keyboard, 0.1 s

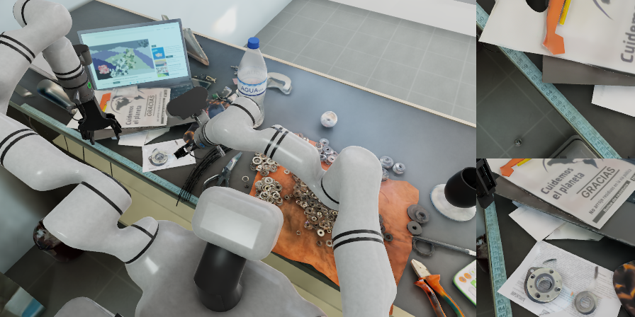R -140 642 540, -42 79 45, 72 0 69, 61. L -363 609 550, 0 100 0, 96 0 28, 62. Camera 711, 0 79 61, 100 1 0

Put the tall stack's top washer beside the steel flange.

R> d8 r6 s4
